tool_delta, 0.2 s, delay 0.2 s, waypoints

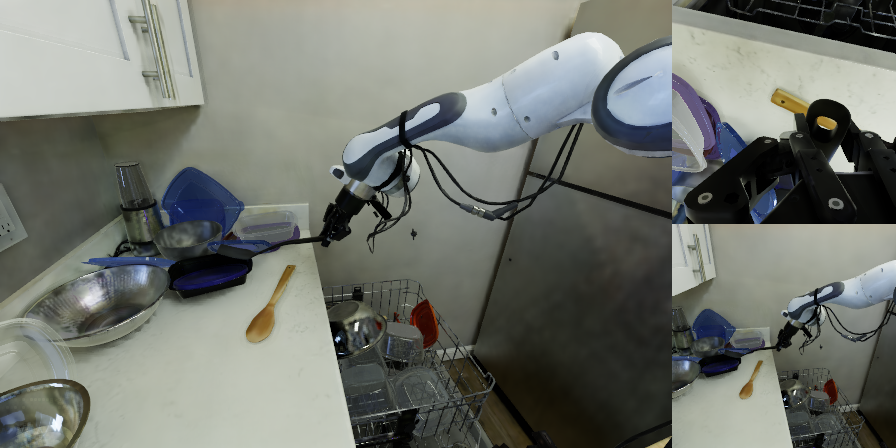R -27 368 702, -51 86 3, 29 20 -94, 29. Camera 488, 1 41 91, 100 -2 0

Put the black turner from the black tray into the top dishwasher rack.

R512526481495499500472
